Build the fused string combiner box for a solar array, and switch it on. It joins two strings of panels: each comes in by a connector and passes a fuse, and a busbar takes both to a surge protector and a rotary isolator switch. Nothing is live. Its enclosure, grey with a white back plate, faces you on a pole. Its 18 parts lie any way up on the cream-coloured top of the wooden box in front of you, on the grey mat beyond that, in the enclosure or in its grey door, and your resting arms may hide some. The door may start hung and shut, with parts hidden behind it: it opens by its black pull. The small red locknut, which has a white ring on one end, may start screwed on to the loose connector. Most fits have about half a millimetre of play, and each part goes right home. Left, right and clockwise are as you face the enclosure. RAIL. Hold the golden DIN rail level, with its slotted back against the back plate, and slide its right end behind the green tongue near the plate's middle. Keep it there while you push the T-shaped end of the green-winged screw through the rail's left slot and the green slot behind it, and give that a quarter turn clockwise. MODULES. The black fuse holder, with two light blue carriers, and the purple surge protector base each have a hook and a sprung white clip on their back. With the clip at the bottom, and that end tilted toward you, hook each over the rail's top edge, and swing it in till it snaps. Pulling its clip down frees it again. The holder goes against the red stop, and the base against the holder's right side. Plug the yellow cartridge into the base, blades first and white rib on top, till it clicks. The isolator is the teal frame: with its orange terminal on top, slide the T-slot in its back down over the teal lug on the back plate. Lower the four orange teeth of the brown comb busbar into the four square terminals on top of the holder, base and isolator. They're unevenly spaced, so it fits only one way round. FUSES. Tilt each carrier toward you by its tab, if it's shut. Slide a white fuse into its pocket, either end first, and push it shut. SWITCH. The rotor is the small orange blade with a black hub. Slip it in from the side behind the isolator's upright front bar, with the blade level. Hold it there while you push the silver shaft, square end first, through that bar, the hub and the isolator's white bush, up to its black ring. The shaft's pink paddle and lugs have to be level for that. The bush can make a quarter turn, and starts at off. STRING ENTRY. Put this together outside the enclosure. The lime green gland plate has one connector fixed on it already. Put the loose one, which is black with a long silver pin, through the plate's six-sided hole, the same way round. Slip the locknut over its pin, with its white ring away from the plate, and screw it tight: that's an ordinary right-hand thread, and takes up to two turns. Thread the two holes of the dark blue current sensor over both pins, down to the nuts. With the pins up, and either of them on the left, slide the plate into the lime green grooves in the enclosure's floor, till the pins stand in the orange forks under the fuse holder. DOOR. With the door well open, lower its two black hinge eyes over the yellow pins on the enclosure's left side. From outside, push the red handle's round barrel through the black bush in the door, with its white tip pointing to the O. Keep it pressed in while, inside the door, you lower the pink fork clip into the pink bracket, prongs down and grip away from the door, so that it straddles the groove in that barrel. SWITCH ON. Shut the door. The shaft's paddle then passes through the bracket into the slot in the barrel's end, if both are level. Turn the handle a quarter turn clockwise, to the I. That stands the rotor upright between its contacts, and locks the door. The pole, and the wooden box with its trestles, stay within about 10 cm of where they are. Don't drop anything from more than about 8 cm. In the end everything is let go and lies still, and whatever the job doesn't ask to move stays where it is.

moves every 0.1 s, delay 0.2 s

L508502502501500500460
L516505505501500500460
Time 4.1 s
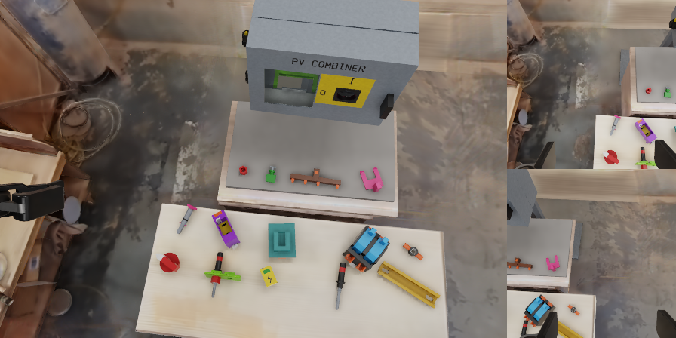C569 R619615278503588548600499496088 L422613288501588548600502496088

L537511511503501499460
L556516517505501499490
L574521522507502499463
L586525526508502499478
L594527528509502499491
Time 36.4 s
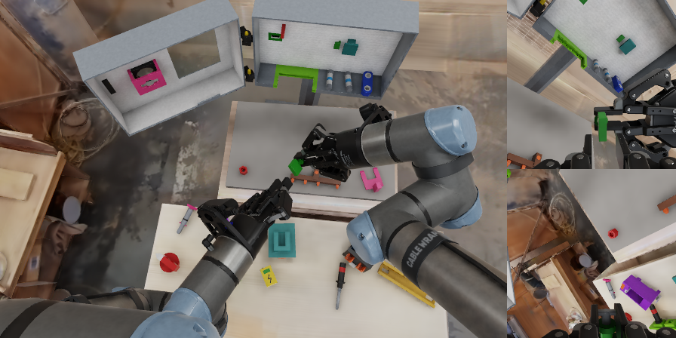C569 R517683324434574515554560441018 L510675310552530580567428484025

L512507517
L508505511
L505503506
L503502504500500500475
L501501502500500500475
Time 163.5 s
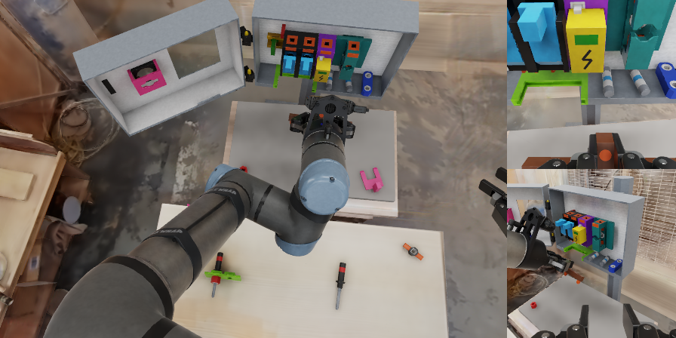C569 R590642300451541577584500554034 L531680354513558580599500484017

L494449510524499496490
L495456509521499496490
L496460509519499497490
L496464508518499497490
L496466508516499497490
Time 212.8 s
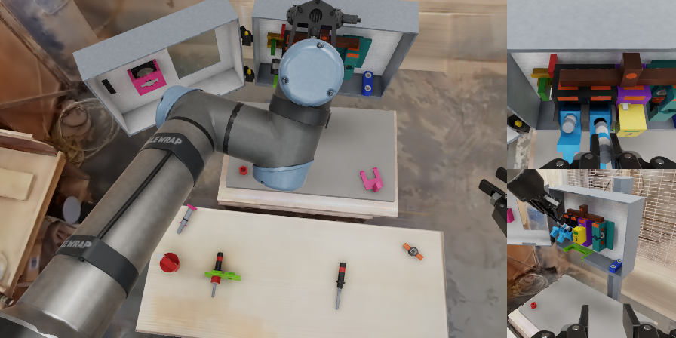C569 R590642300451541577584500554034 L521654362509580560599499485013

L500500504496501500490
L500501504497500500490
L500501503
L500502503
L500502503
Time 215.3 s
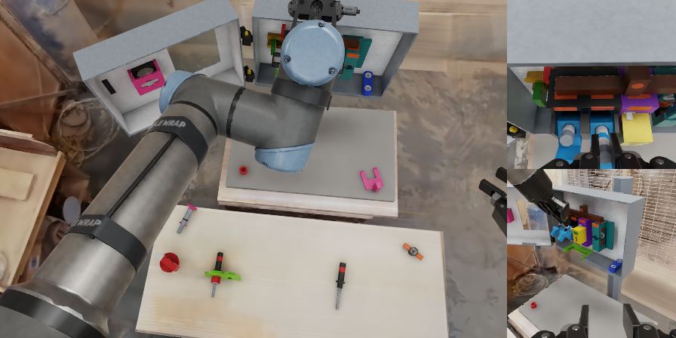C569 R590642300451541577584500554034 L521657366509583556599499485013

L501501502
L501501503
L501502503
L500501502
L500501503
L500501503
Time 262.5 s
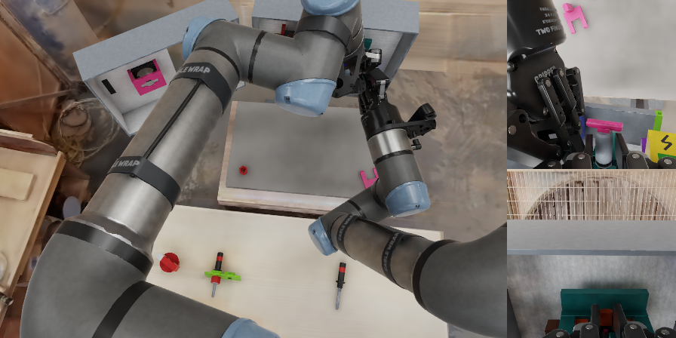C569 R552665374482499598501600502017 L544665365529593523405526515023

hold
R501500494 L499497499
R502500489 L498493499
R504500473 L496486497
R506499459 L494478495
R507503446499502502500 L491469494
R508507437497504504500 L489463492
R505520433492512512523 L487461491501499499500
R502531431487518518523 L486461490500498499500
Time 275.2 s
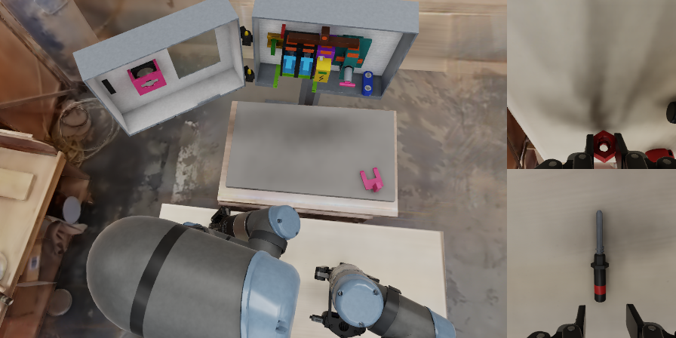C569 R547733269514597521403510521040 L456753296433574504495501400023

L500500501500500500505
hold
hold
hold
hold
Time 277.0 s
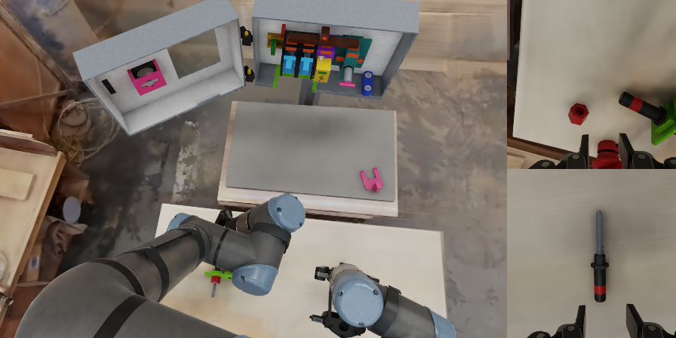C569 R547733269514597521403510521040 L466739286447584493531511406031

L497488454517448475500
L497488454517448475500
L497488455517448475500
L497488456517449476500
L497488458516451477500
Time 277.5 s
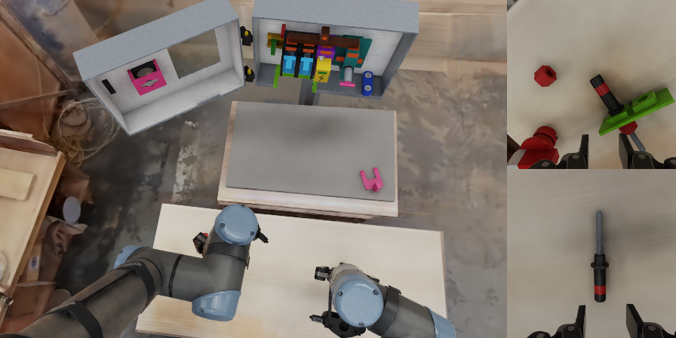C569 R547733269514597521403510521040 L465736273475596488577512438031

L498490465513459481500
L499492472511467484500
L500495481507478489500
L500497488504487493500
L500498493502493496500
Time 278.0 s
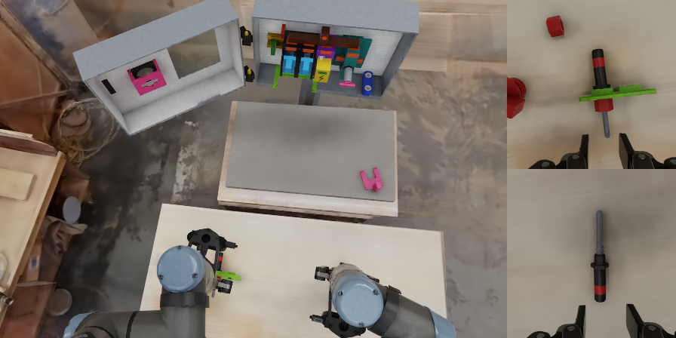C569 R547733269514597521403510521040 L464732261501600498598499481031

L500499496501497498500
L501499498
hold
hold
hold
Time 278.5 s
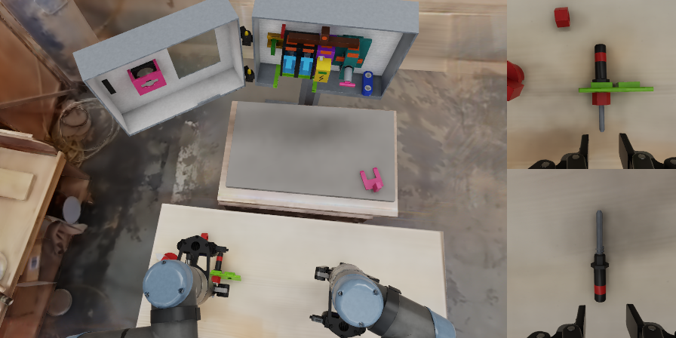C569 R547733269514597521403510521040 L464732259505600501599495489031

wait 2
R502505500503499500500 L501506500501500501500
R503510500506499499500 L502512499
R505522501510498499500 L503524498502499501500
R506532502514497498500 L503534498
R507539506512497499500 L503541498
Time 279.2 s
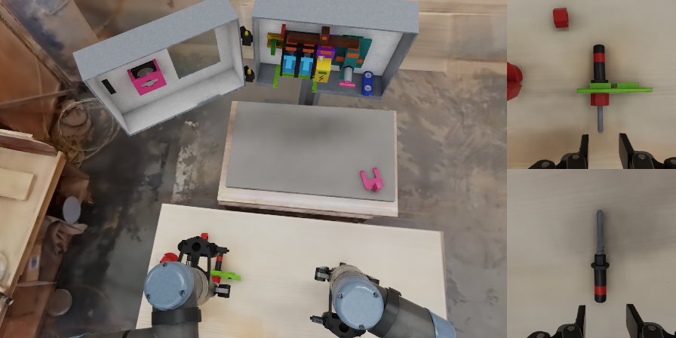C569 R547734269514596523403510521040 L464733259505600502599495489031

R508543510509498499500 L503545499
R508540511506499499500 L502542499
R507536512503500500500 L501538499
R506528510 L501529499
R504520508 L500522499
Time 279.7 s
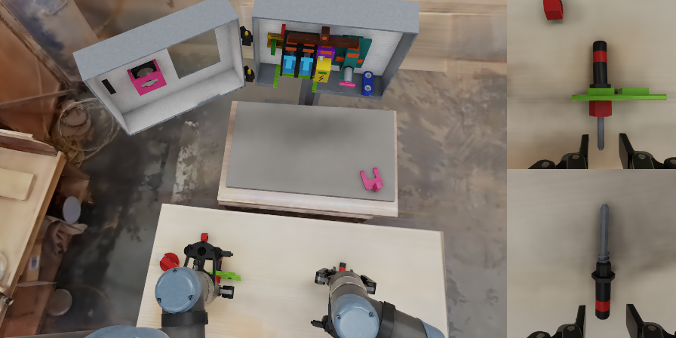C569 R549746271515593534402509519040 L465745259505600503599495490031

R503513505 L500514500
R502507503 L500509501
R501504502500500500460 L500505501501500501469
R500502502500500500460 L500503501501500501469
R500501501500500500460 L499502500500500501469
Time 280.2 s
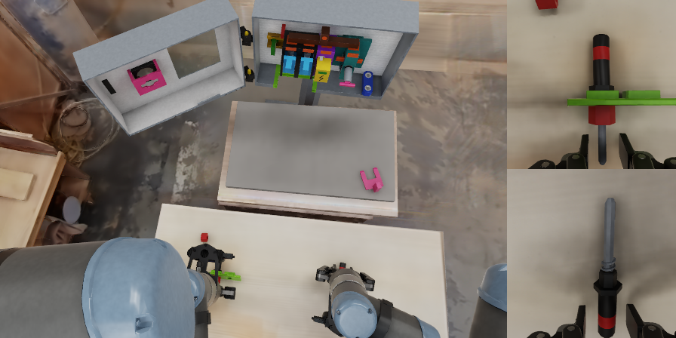C569 R550751273515593534402508520040 L465750259505600503599495490031

hold
R500500501500500500469 L499501500500500500479
R500500500500500500484 L499501500500500500493
R500500500500500500484 L500500500500500500493
R500500500500500500484 L500500500500500500493
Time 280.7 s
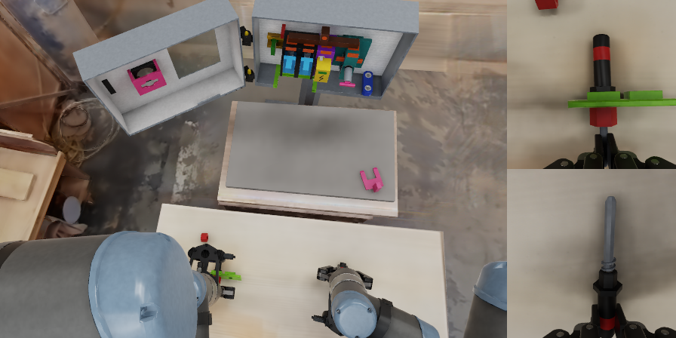C569 R550751273515593534402508519016 L465751259504600503599496490007

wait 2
R500494500 L500494500
R500489500 L500489500
R500473500 L500474501
R500459500 L500462500
R498451501501495499490 L502451501498498499493
R497446502501490499490 L503445501497497498493
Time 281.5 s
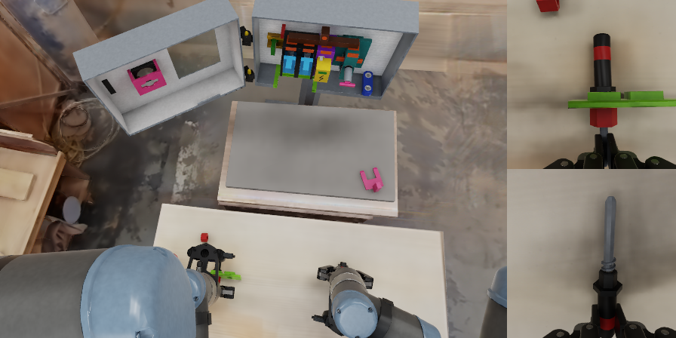C569 R550749273515593534402508519016 L465748259504600503599496490007

R493451504502479497490 L510443505492491494493
R488458506503468496490 L516442509488487490493
R484466509504458495490 L523441513482480485493
R481472511505450495490 L529439517477476482493
R479475512506446494490 L534436520473471478493
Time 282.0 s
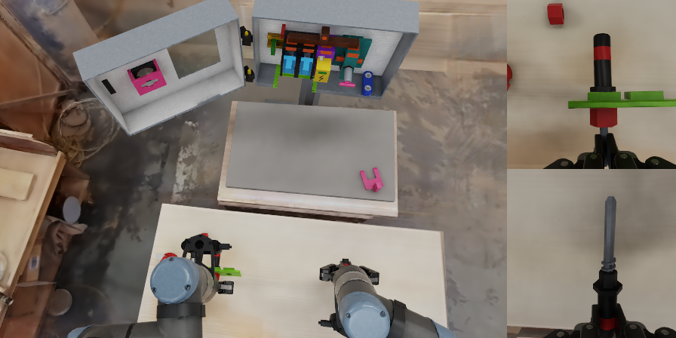C569 R548735274511592537401510505016 L467733260508600498600492496007

R479477512506444494490 L537433523470468476493
R479478512507444493490 L540429525468465475493
R479479512507444493490 L542427527466464474493
R478480512509445490490 L543425528465463473493
R479482512510446488490 L544424529464462472493
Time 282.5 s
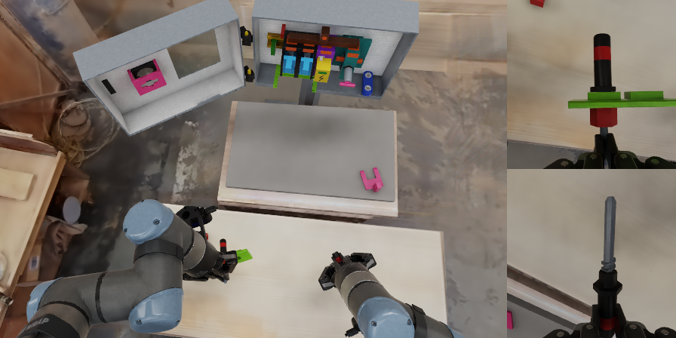C569 R542727278494590544413517453016 L477715266534591477592473530007

R479483512513448485490 L544424530464462472493
R478484513516450483490 L543424532464461472493
R478486513521452480490 L543424533464462472493
R478487513525455478490 L542424533464461472493
R478489513529457476490 L542425534464462472493
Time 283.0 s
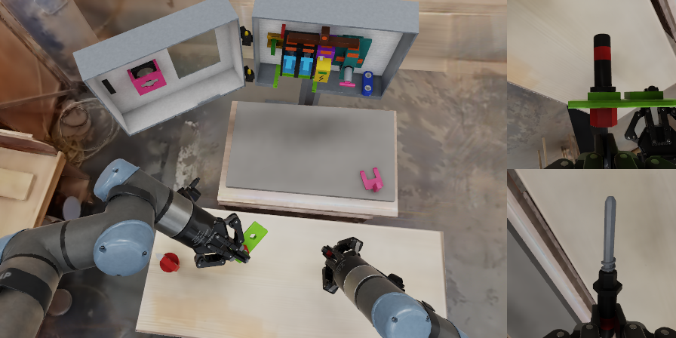C569 R536722281480586546454533418016 L490693275569565469562469572007

R478490513532459475490 L542425534464462472493
R479490513534461474490 L536441530469467476493
R479490513536462473490 L529456526473472480493
R479490513536463473490 L519477519482481486493
R479491512537464473490 L511494512489488491493
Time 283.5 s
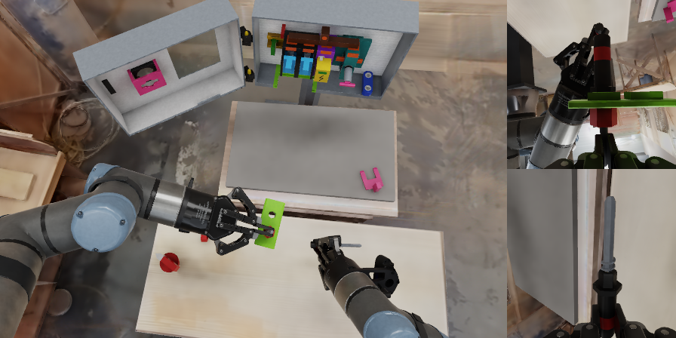C569 R528718286475573563508566426016 L504670285594529485519490598007

R480491512536464474490 L506502506494493495493
R480491511536465474490 L503504503497496498493
R480491511535466475490 L501503502
R481492510535467475490 L500502501
R481492510534467476490
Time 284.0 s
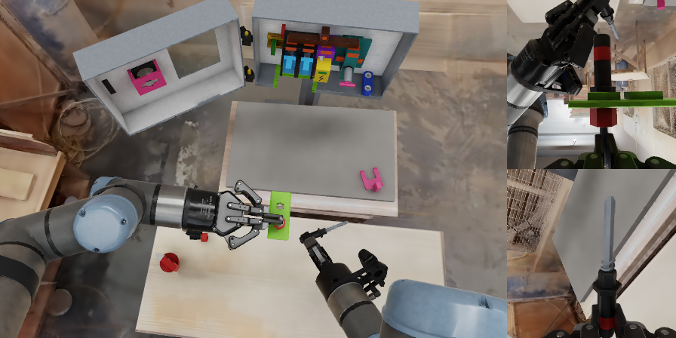C569 R522716289466556575546580461016 L507668288597521492509498600007

R481492510534467476490
R481492511534466476490
R480492511535466475490
R480492511536465475490
R479491510537465475490
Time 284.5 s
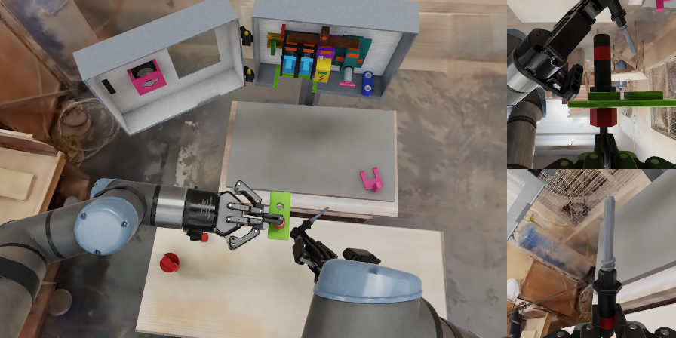C569 R516714292450539578571570510016 L507669288597521493508499600007

R479491510538464474490
R478491510538463474490
R479491510537464474490
R480492510536464475490
R483493508530470479490
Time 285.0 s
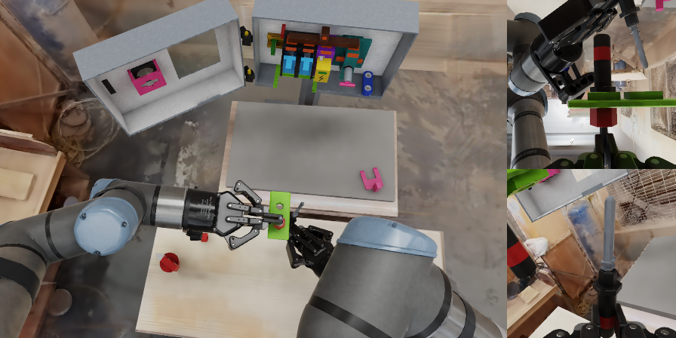C569 R509711296429526566570533563016 L507668288597521493507499600007

R486493507525476484490
R491494504517484490490
R495496503510491494490
R497497501506495497490
R498498501503498499490
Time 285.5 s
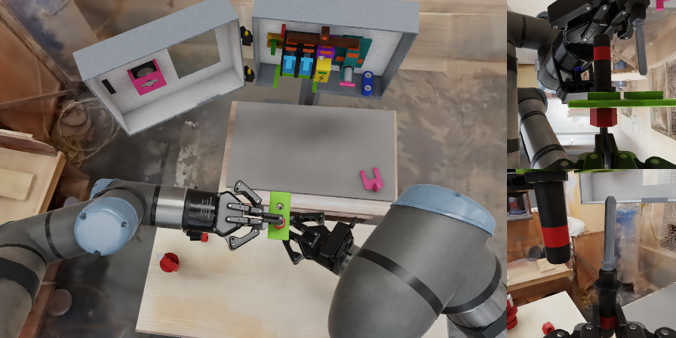C569 R505710298418524553555503583016 L507668288597521493507499600007

R499498500
R499498500
hold
hold
hold
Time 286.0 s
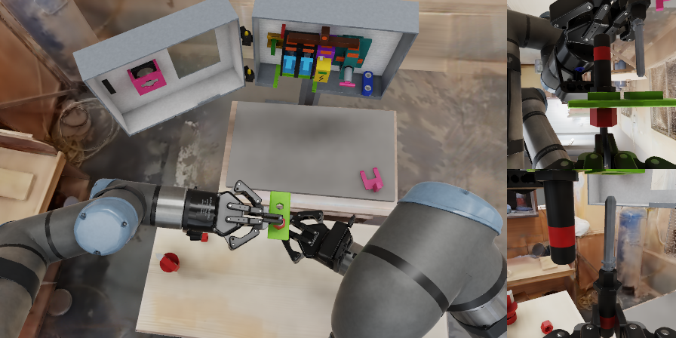C569 R504709298417523551553499585016 L507668288597521493507499600007

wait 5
R500500500500498499490 L500500500500501499493
R500500500500495499490
R500501500500489499490 L499500500499503499493
R501501500500484499490 L498501500499503499493
R501500499500479500490 L497501500499505499493
R501500499500475500490 L497501500499505499493
R501499499500474500490 L497501500499505499493
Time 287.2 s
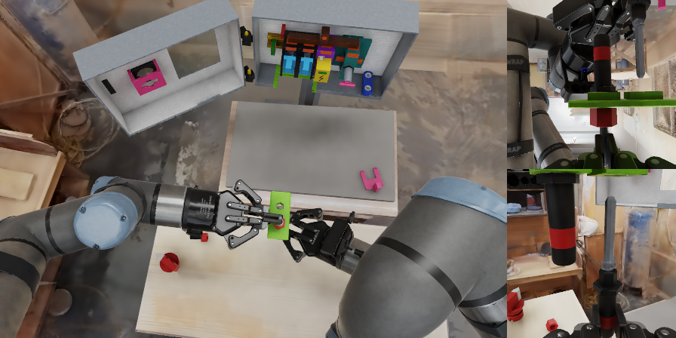C569 R504709298414524545546499589016 L506668288597520491509499600007

R501499499500473500490 L497501499499505499493
R502499499500478500490 L497501499499505499493
R502499499500482500490 L497501499500504499493
R502499500500488500490 L498500500
R501499500500493500490
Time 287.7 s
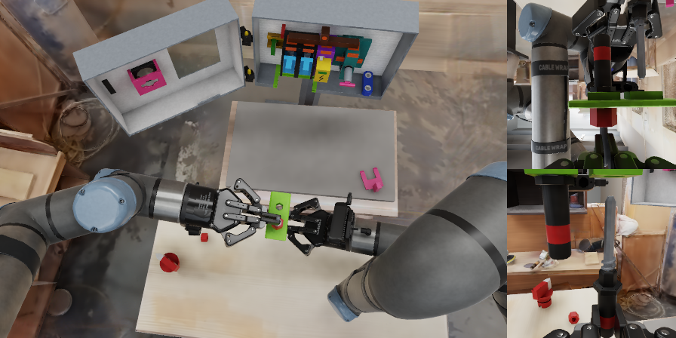C569 R504710297405524521522499598016 L506669288597519486515500599007

R501499500500496500490
hold
hold
hold
hold
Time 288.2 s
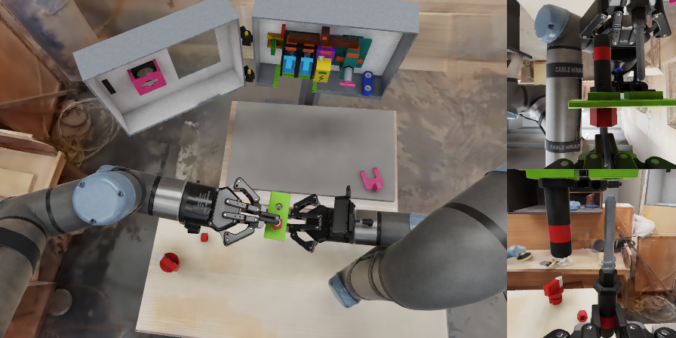C569 R504709297404524513513499599016 L505669288597519484517499599007

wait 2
L500501500
L500502500
L500505500
L500508499
L500511499
L500512500
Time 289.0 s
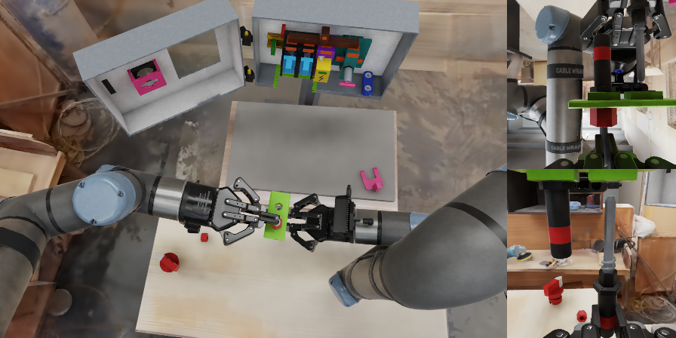C569 R504709297404524513513499599016 L505669288597519484517499599007

L500513500
L500514500
L500514500
L501514500
L501514500
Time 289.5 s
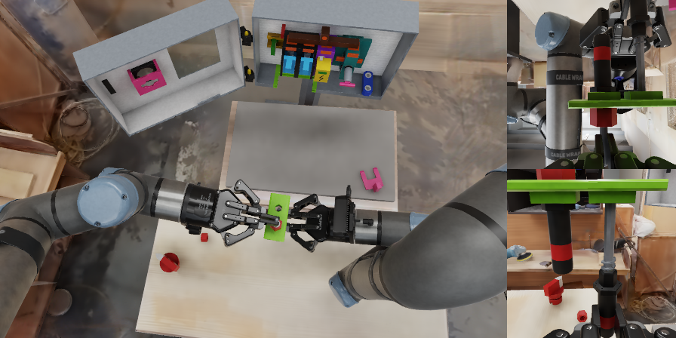C569 R504709297404524513513499599016 L505673288597519484517499599007

L501514500
L501514500
L500514500
L500514500
L500514500
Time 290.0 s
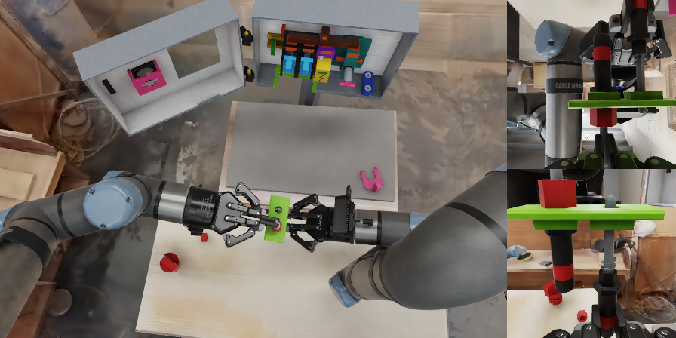C569 R504709297404524513513499599016 L505677288597519484517499599007

L500514500
L500514500
L500514500
L500514499
L500512499
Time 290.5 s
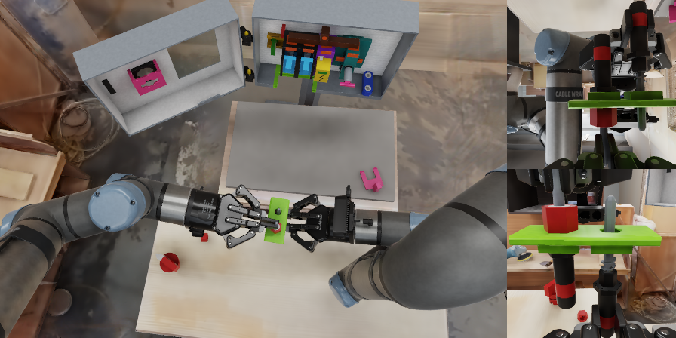C569 R504709297404524513513499599016 L505681288597519484517499599007

L500510499
L500507500
L500506500
L500505500
L500504500
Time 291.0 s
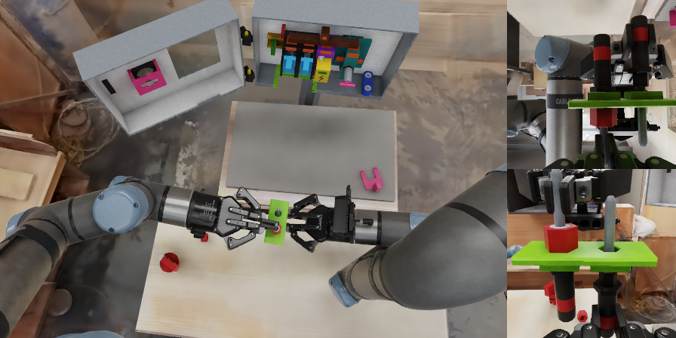C569 R504709297404524513513499599016 L505684288597519484517499599007

L500504500
L500504500
L500505500
L500505499
L500507500
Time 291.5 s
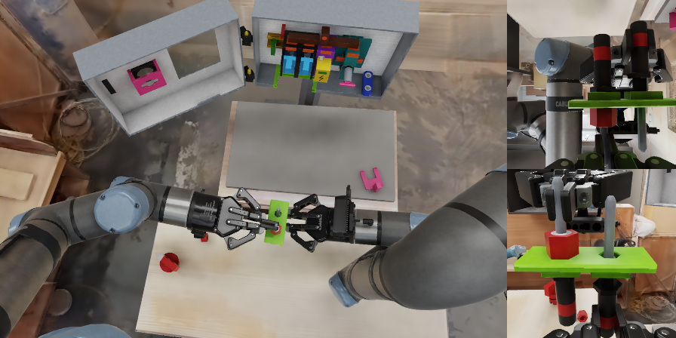C569 R504709297404524513513499599016 L505685288597519484517499599007

L500508500
L500507500
L500506500
L500504500
L500503500
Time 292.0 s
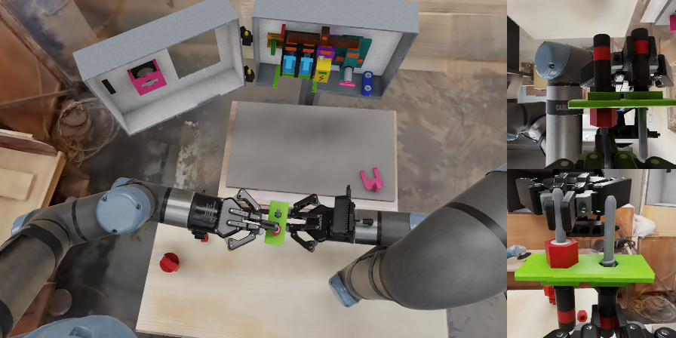C569 R504709297404524513513499599016 L505687288597519484517499599007

hold
hold
hold
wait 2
L500499500500500500514
L500499500500500500512
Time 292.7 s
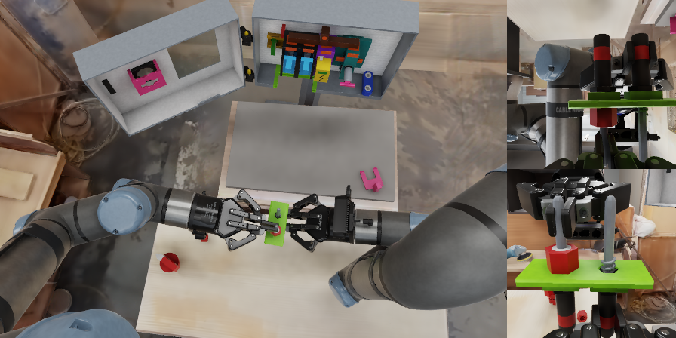C569 R504709297404524513513499599016 L505688288597519484517499599007

L500499500500500500512
L500499500500500500512
L500499500500500500507
hold
hold
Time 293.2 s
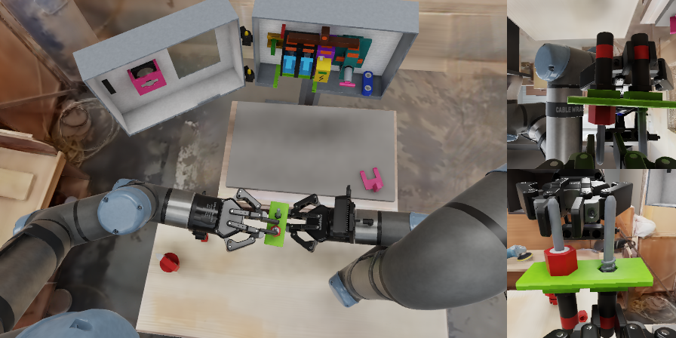C569 R504709297404524513513499599016 L505688288597519484517499599019

hold
L495499501
L489498502
L474496505
L461493507
L451494509503502500500
L446495509507504499500
L449506508518509498527
